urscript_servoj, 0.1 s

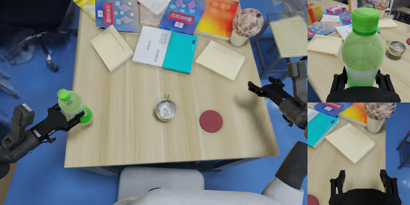R joints 0 9 26 -115 -25 51 60, 471 -334 143, 81 20 -55, 26 -97 2, 72. L joints 55 43 -39 -117 -46 1 -46, 338 300 185, 73 -63 -26, -66 -75 -1, 51. Camera 105 41 831, 37 1 -93, 3 -100 0
servoj([0.0081, 0.1591, 0.4548, -2.0151, -0.4330, 0.8905, 1.0469]) # right
rq_move(0) # right
servoj([0.9639, 0.7482, -0.6828, -2.0382, -0.8010, 0.0104, -0.8016]) # left
rq_move(75) # left

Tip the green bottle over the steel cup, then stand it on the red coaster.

servoj([0.9638, 0.7486, -0.6772, -2.0405, -0.7988, 0.0109, -0.7936]) # left
rq_move(218) # left
